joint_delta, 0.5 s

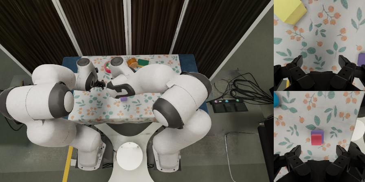R joints 24 0 18 -143 -1 143 76, 353 60 154, 2 -1 -100, -98 -21 -1, 85. L joints -18 -9 20 -161 7 153 -62, 373 251 112, 0 0 -100, 21 -98 0, 85. Camera -164 -49 1144, 46 1 -89, 2 -100 1

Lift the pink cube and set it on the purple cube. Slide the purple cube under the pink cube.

R502429497461545470458501 L500500500500500500500501
